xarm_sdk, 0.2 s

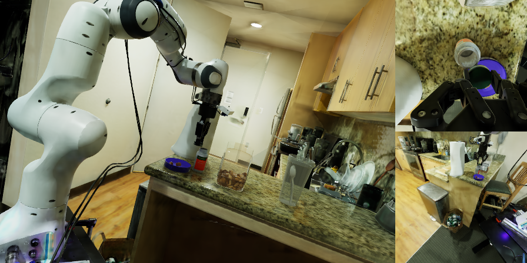R 588 87 128, -2 -1 -100, -86 -50 2, 39. Camera -205 -668 351, 70 69 -16, 71 -66 26
arm.set_servo_cartesian([587.8, 86.9, 128.3, 178.9, 0.2, -59.9])
arm.set_gripper_position(381)

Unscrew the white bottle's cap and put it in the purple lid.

arm.set_servo_cartesian([554.9, 89.4, 129.4, 180.1, 0.3, -56.5])
arm.set_gripper_position(0)
